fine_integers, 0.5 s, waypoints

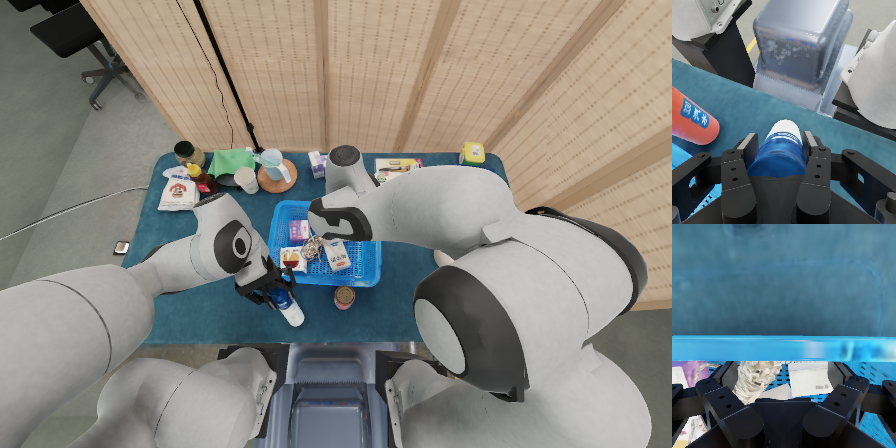R 490 4 75, -1 2 -100, 2 -100 -2, 85. L 204 146 145, -49 -37 -79, -51 86 -8, 42. Camera 134 -1 871, 38 2 -92, 6 -100 1
49010,435,7489,-31262,-278,167,8453,20383,14591,14535,6337,-24360,3279,4248

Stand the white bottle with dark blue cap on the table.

52987,1559,7551,-31372,-1711,-10,8500,20539,14643,15448,879,-27888,960,381
